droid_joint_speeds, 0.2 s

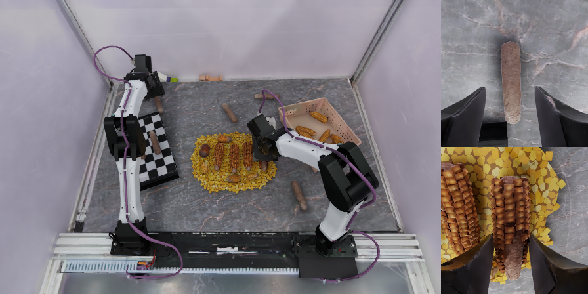R joints 33 102 63 -29 14 30, 315 -121 45, 43 0 -90, 2 -100 0, 38. L joints 1 149 137 -42 -7 -17, 615 331 61, 58 14 -80, 34 -94 8, 51. Camera -153 0 959, 49 4 -87, 1 -100 -4

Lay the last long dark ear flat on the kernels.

[0.00, -0.01, -0.03, 0.03, 0.01, 0.00, 0.78, 0.00, 0.00, 0.00, 0.00, 0.00, 0.00, 0.39]
